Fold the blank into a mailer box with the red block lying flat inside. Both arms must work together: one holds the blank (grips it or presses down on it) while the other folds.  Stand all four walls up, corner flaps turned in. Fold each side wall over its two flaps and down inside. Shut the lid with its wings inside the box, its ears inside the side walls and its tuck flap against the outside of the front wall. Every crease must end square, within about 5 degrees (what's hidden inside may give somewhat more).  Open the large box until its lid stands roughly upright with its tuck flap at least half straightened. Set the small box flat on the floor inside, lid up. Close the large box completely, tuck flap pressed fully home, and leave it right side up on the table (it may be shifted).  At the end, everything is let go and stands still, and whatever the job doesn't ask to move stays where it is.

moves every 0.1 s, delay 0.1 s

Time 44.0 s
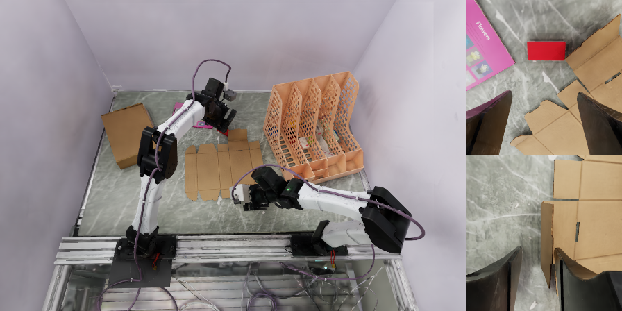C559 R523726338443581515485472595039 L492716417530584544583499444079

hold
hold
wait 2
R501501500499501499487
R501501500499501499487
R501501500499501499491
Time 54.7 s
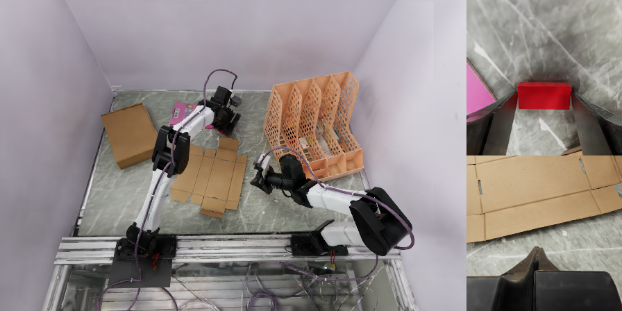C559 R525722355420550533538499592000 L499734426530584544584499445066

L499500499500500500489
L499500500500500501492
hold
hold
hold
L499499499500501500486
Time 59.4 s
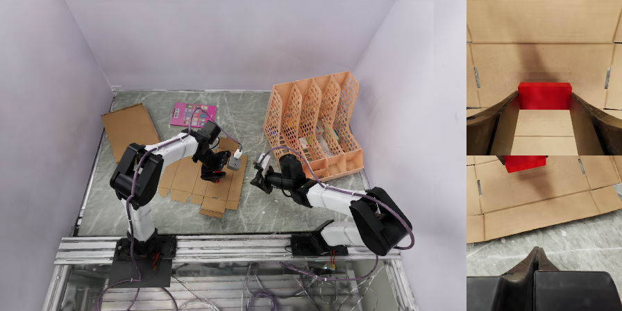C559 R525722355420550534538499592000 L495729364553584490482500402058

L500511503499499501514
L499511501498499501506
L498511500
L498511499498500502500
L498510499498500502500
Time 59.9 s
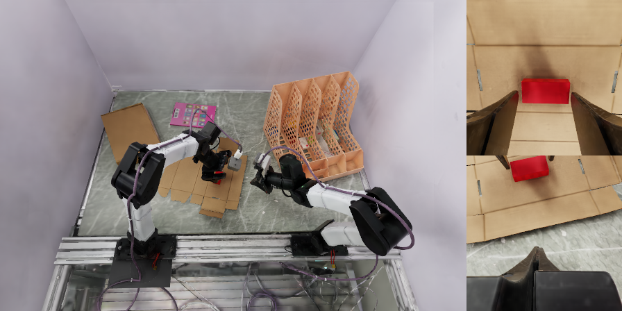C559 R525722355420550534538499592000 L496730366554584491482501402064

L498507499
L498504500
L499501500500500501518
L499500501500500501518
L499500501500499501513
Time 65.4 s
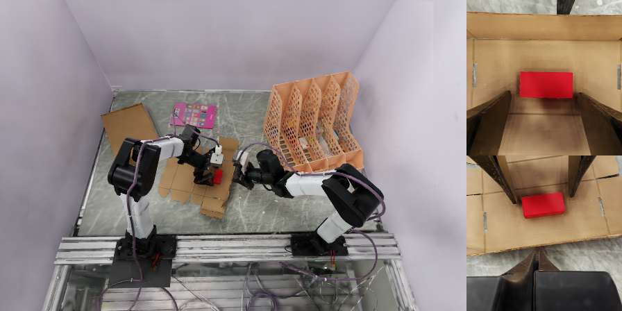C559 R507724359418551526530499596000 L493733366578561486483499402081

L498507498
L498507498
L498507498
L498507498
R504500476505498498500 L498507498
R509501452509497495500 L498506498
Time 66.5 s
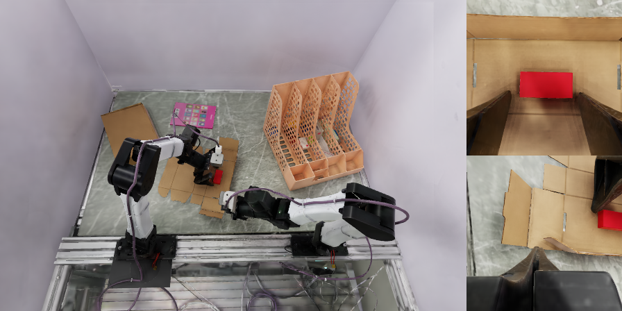C559 R501724328419554523509472596000 L493733366578561486483499402081

R521512518507508493500 L498507498
R517512510504504494500 L498507498
R515512506503502495500 L498507498
R512510503502501496500 L498507498
R506505502 L498507498
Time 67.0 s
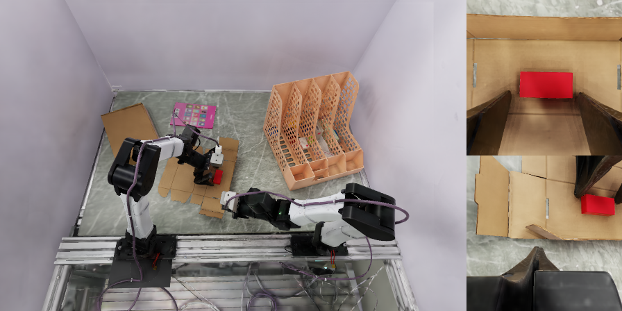C559 R504725333424555534515464592000 L493733366578561486483499402081

L498507498
L498507498
L498507498
R498499499 L498507498
R498499499 L498507498
R498499499 L498507498
R498499499 L498507498
R498499499 L498507498
L498507498
L498507498
L498507498
R492500501495509498500 L498507498
R486501503491518495500 L498507498
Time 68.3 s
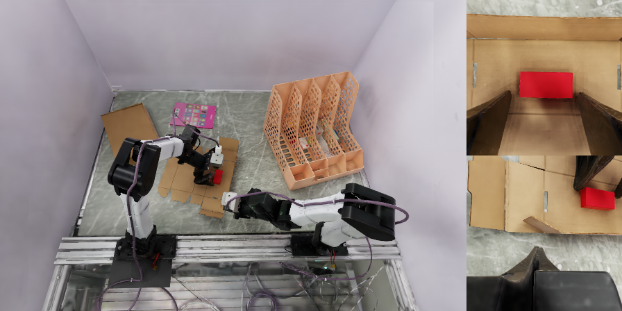C559 R506727334425557535514463592000 L493733366578561486483499402081

R479500506487527492500 L498507498
R477497507486532491500 L498507498
R485500509489526492500 L498507498
R494505510493518492500 L498507498
R504508510496511493500 L498507498
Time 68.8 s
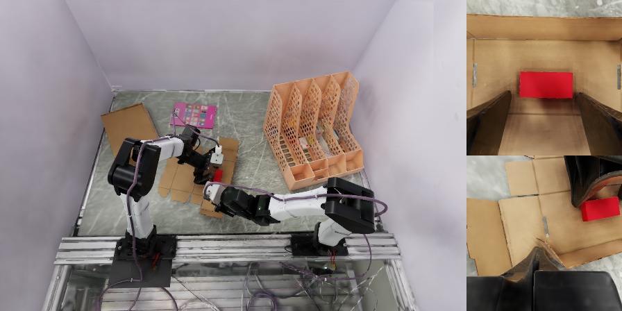C559 R495726336438566543535473590000 L493733366578561486483499402081

R504505511498507495500 L498507498
R502498510499505497500 L498507498
R500494509500504499500 L498507498
R499494505 L498507498
R499495503 L498507498
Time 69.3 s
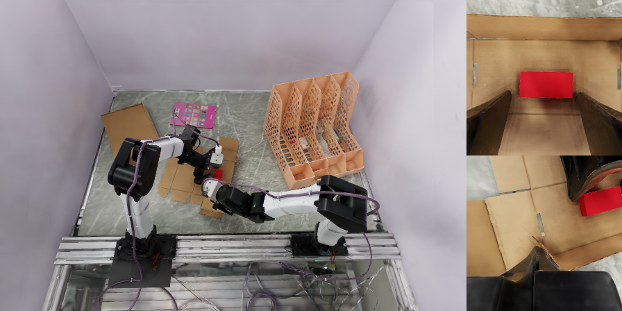C559 R496729338444570544538474589000 L493733366578561486483499402081

R499495503 L498507498
R499496503 L498507498
R499496503 L498507498
R500497503 L498507498
R501499502 L498507498
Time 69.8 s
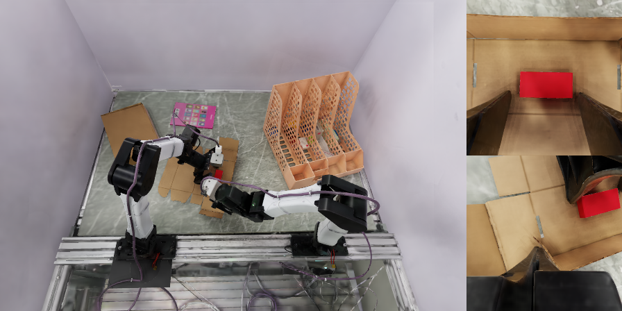C559 R495727338444570545539474588000 L493733366578561486483499402081

L498507498
L498507498
L498507498
L498507498
L498507498
L498507498
L498507498
R500500503 L498507498
R501500506 L498507498
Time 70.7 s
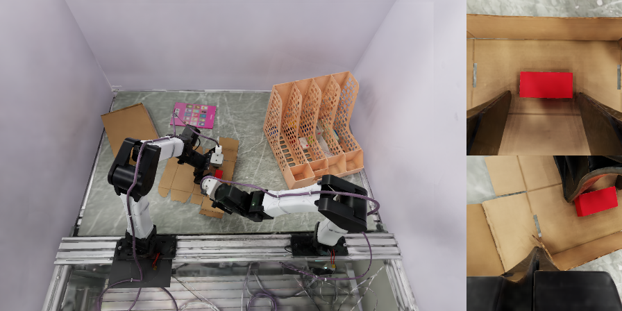C559 R496728339445570546540474588000 L493733366578561486483499402081

R501500505 L498507498
R499499502 L498507498
R497499499 L498507498
R497499498 L498507498
R497500498 L498507498
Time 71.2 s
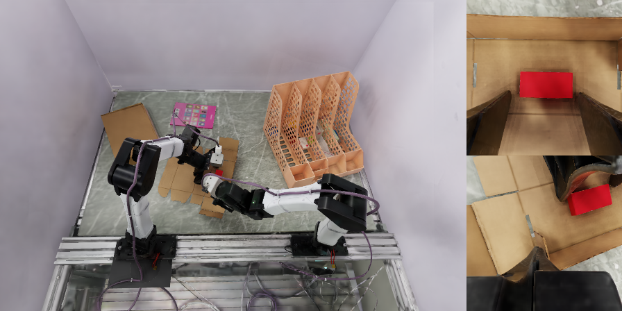C559 R497728341447570547541473587000 L493733366578561486483499402081

R497500497 L498507498
R497500498 L498507498
R497499498 L498507498
R498499499 L498507498
R498499499 L498507498
L498507498
L498507498
L498507498
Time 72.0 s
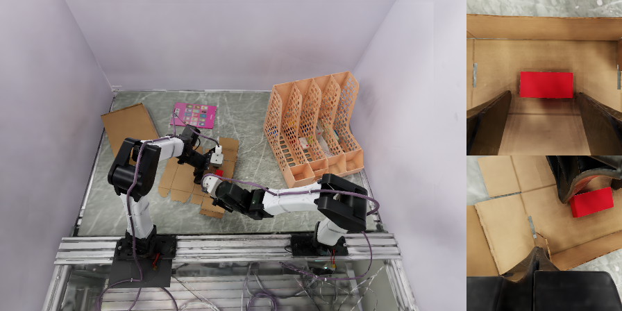C559 R496728340446570546540474588000 L493733366578561486483499402081

L498507498
L498507498
L498507498
R502492485 L496484499500501504500
R504484470 L495461501500501506500
R519466476491509502500 L488445504500497510500
R535449491481520504500 L483432508502493511500
R543447516473532504500 L465442509500479516492
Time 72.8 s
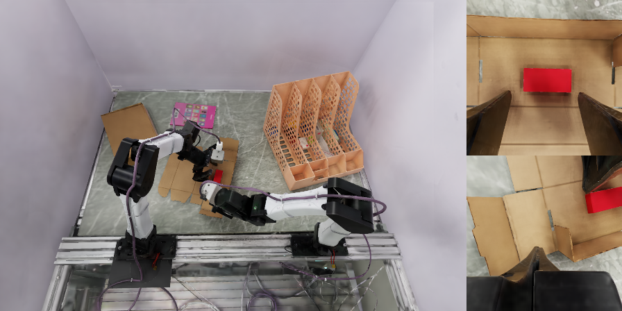C559 R497723334444571543539477589000 L491727368575565486483498401081

R543454525468536502500 L447459508496467521492
R533483528464538496500 L433477510493457525488
R525506529460539491500 L426485513492451526493
R516518533458541488500 L427492512492449526488
R513521534457543488500 L429495510492448526492
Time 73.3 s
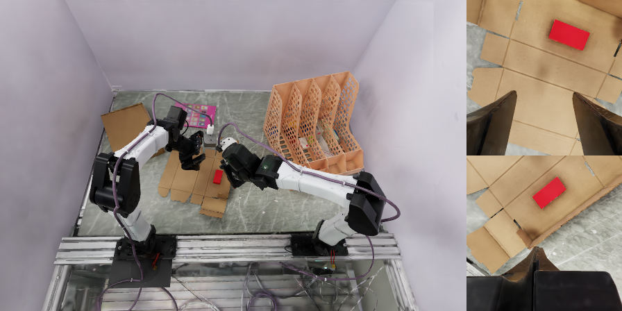C559 R503704353458581541576506565000 L473715373558581510521496402067

R513514532458544490500 L436503508488448518488
R512508531459544491500 L442509507484447510493
R512508527459545491500 L448515506482446502489
R512510524458545490500 L454523505480446498493
R508531507466532490500 L461527505480447496488
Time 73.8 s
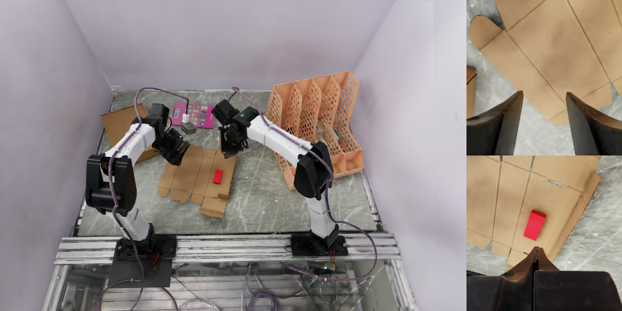C559 R499708379478596520597519512000 L451720376534592521574488433050

R503549492475520490500 L465526507482448496492
R507542475481510490500 L477515507488462497495
R503523473487505493500 L487504507495476499500
R504509478491503495500 L496495506500488500500
R507504482493502496500 L498491507502493501500
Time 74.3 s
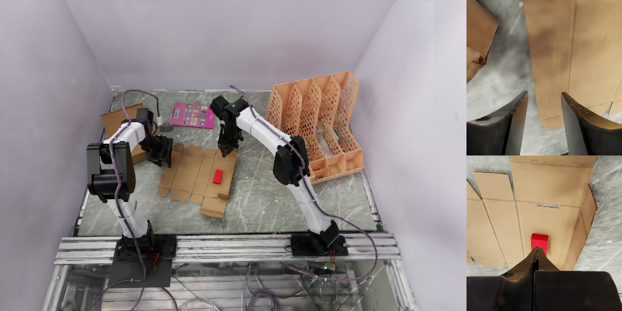C559 R499720385486599505598514488000 L440730375529594516594474478041

R508504484493502495500 L498492506502495501500
R509504484493502495500 L498492505502496502500
R507502486495501496500 L498492505503497502500
R505502489496501497500 L498492506503499501500
R503501492497500498500 L499492505503500501500
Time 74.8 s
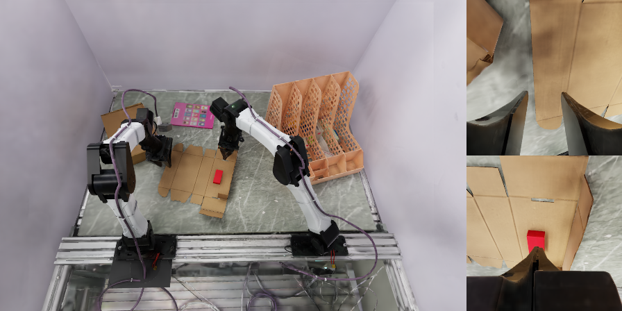C559 R500721382489599501598511485000 L440730375528595517595475484041

R501497496 L499492505503500501500
R500496500 L499493504503500500500
R499497502 L500495503
R499497502 L500498501
R499497503
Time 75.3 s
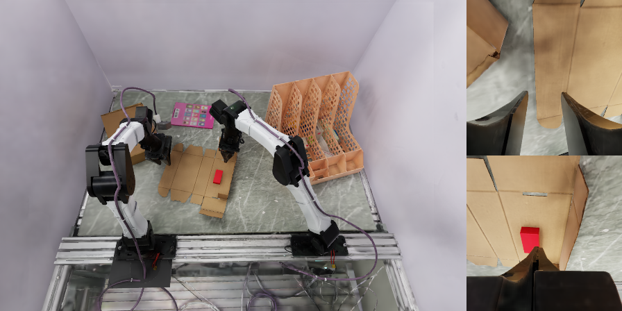C559 R501722380491600498599508485000 L440728376527594520596476484041

R499497503
R499497503
R499497503
R499497503
R499497502
R499497502
R499497502
R499497502
R499497502
R499497502
R499497502
R499509502 L501505500
R499520502 L501509500
R500530501 L501512500
R502535498 L501515498
R502532499 L501517495
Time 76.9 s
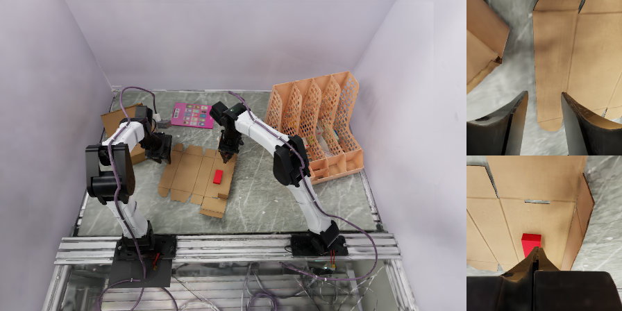C559 R500726380490600499598510485000 L440727378527594522596476483041

R501526500 L501521492496500500500
R500522500 L502524491496500500500
R502518499 L502521491496500500500
R503517497 L501517491496500500500
R504518496 L501513492496500500500
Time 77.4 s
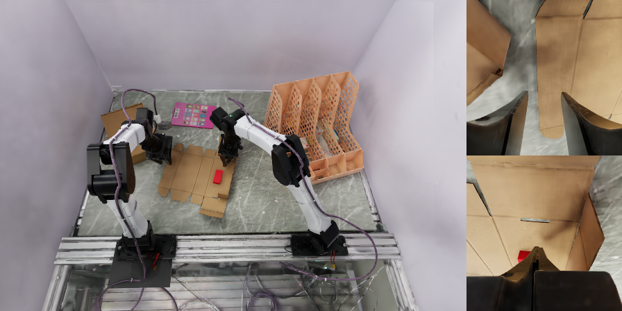C559 R500732381489599500598511485000 L440731379527593523596476483041

R505519495 L501512491496500500500
R505520495498500498500 L501512491496500500500
R505520495 L501512491496500500500
R505520495498500498500 L501511491496500500500
R505518495498500498500 L501507494497500500500
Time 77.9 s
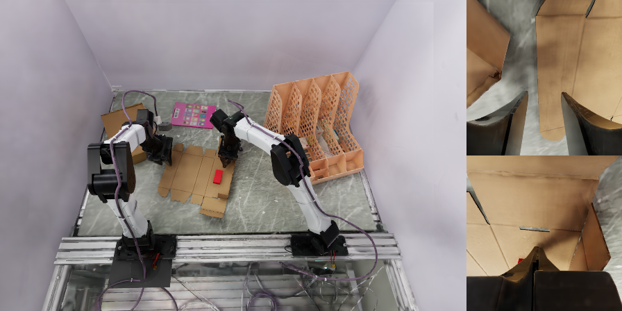C559 R500735381488599501598512485000 L440732378527594522596476483041

R505517495498500497500 L501503497
R505517495497500497500
R505517495497500497500
R505517495497500497500
R505517495497500497500
R505517495497500497500
R505516495497500497500
R504516494497500497500
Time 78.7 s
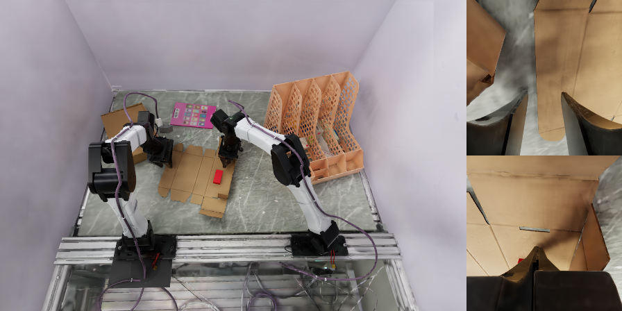C559 R500735381488599501598512485000 L440734377528594520595475483041

R504516494498500497500
R504516494498500497500
R504516495498500497500 L502501499
R504516495497500497500 L504503499
R504516495497500497500 L508503498
R504516495497500497500 L509501499
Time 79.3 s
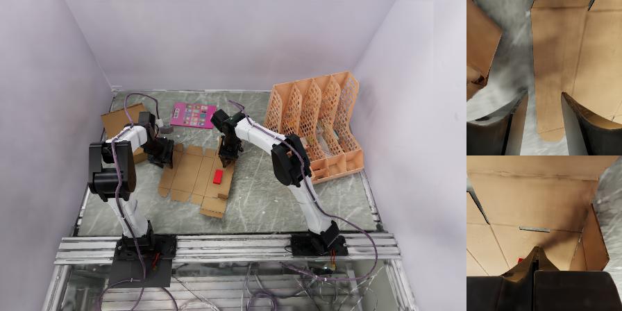C559 R500735381487599501598513485000 L441734376528594519595475483041

R504516494497500497500 L511500499
R504516494497500497500 L512500498
R504516494497500497500 L510496497
R504516494497500497500 L507491497
R504516494497500496500 L505486497
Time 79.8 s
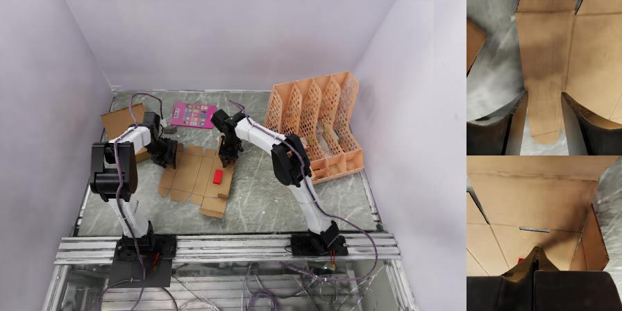C559 R500735381487599501598513485000 L444734376527594520596477482041

R504516494497500496500 L506481497
R504516494497500496500 L508478497
R504516495497500496500 L510475497
R504516495497500496500 L512474497
R504516494497500496500 L514474496
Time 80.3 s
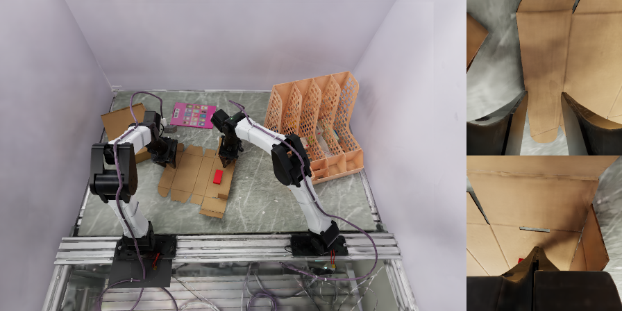C559 R500735381487599501598513485000 L444733376525595520596478482041

R504516495497500496500 L515476496499499497500
R504516495497500496500 L517479495499499497500
R504515495497500496500 L518481495499499496500
R504516494497500496500 L519483495499499496500
R504516495497500496500 L520483495499500495500
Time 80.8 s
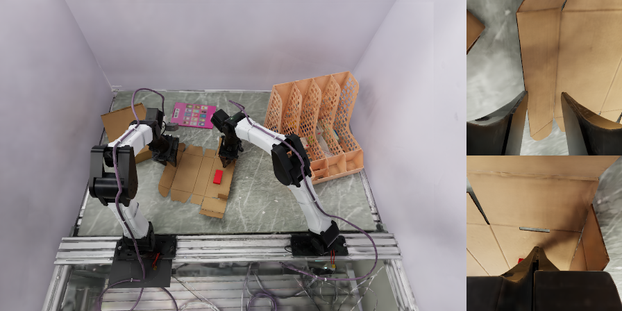C559 R500735381487599501598513485000 L446729376523595521597481483041

R504516495497500496500 L519485495498500495500
R504516495497500496500 L517487495498500494500
R504516495497500496500 L516489495498500494500
R504516495497500496500 L515490496498500494500
R504516495497500496500 L515490496498500494500
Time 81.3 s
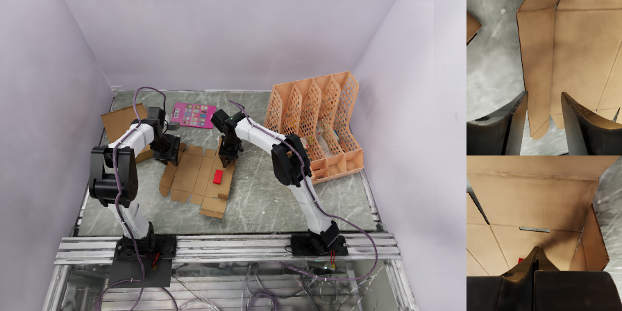C559 R500735381487599501598513485000 L447727376522595521597482483041

R504516495497500496500 L515490496499500494500
R504516495497500496500 L515490496499500494500
R504516495497500496500 L514491496499500494500
R504516495497500496500 L512493496498500494500
R504516495497500496500 L511495497498500494500
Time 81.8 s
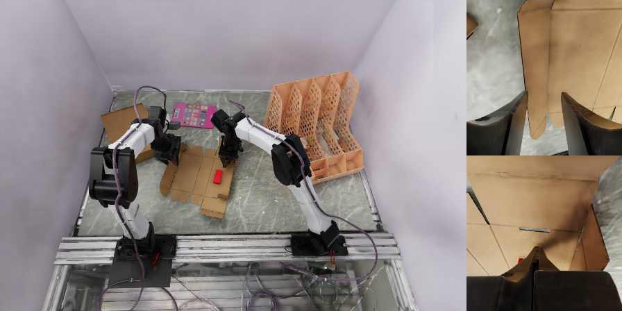C559 R500735381487599501598513485000 L448726375522595521597481483041

R504516495497500496500 L509496497499500495500
R504516495497500496500 L508497497499500496500
R504516495497500496500 L507498497499501496500
R504516495497500496500 L505499498499501497500
R504516495497500496500 L504500498
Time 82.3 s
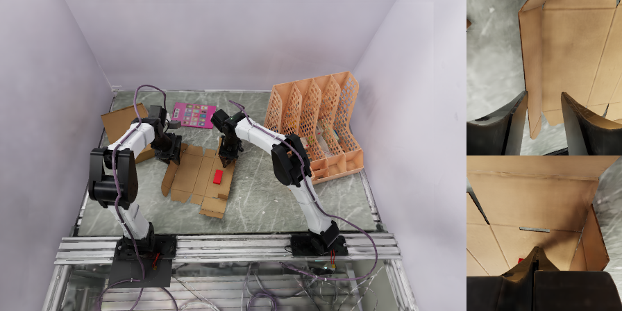C559 R500735381487599501598513485000 L450724375525595521596478484041

R504516495497500496500 L503501498
R504516495497500496500 L503501498
R504516495497500496500 L503501498
R504516495497500496500 L496501500
R504516495497500496500 L491500501
R504516495497500496500 L487500502
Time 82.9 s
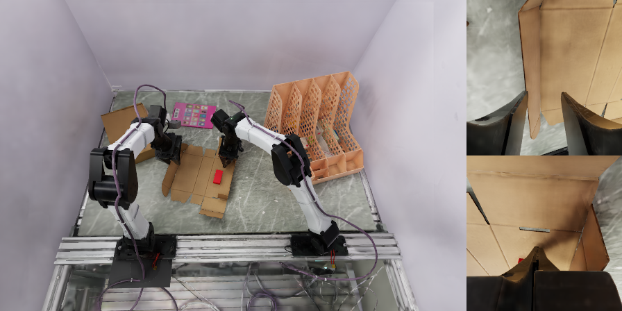C559 R500735381487599501598513485000 L450724375526594521596477483041

R504516495497500496500 L485501502
R504516495497500496500 L486505502
R504516495497500496500 L487508502500501503500
R504516495497500496500 L487511504500500504500
R504516495497500496500 L488514504501500505500
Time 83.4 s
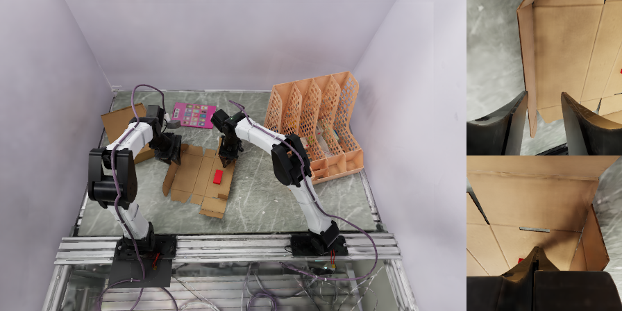C559 R500735381487599501598513485000 L451723374531593520595472483041

R504516495497500496500 L489517503501500505500
R504516495497500496500 L489518503501500505500
R504516495497500496500 L487517504501500505500
R505516495497500496500 L488517504501500505500
R504516495497500496500 L488517503500500504500
R504516495497500496500 L488517503500500504500
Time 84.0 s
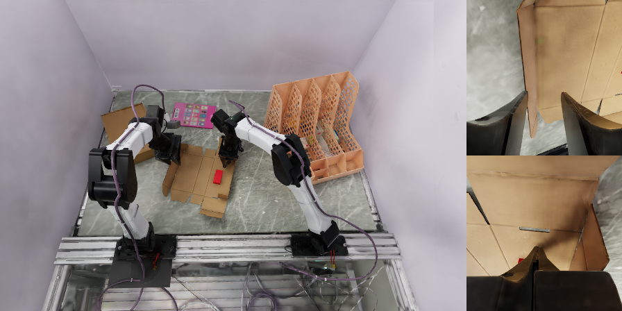C559 R500735381487599501598513485000 L451723375531593520595473483041

R504516495497500496500 L488517503500500504500
R504516495497500496500 L489517503500500504500
R504516495497500496500 L489517503500500504500
R504516495497500496500 L489517503500500504500
R504516495497500496500 L486510504501500507500
R504516495497500496500 L484503505501500509500
R504516494497500496500 L481503506501500509500
R504516494497500496500 L478503506501500508500
R504516495497500496500 L475503507501500508500
R504516495497500496500 L473503509501500508500
R504516495497500496500 L475503509502500508500
R504516495497500496500 L476503509502500508500
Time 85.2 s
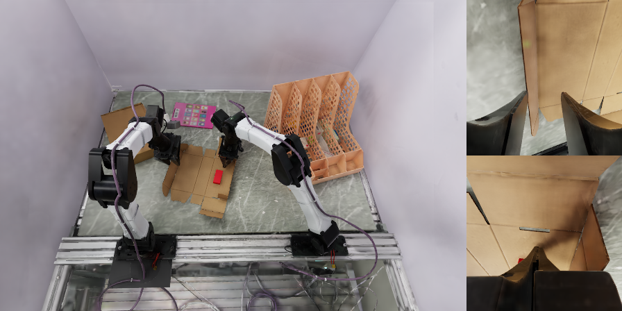C559 R500735381487599501598513485000 L450723374530594518595473483041

R504516495497500496500 L478503508502500508500
R504516495497500496500 L479503508502500507500
R504516495497500496500 L479503508502500507500
R504516495497500496500 L479503508502500507500
R504516495497500496500 L482503507502499507500
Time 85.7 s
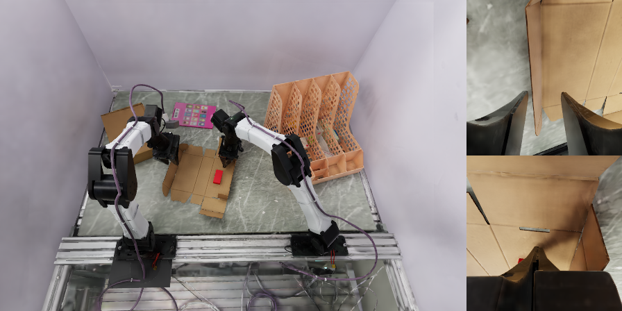C559 R500735381487599501598513485000 L449723375530594518595473482041

R504516495497500496500 L487502505501500506500
R504516495497500496500 L493501503501500504500
R504516495497500496500 L497501502
R504516495497500496500
R504516495497500496500
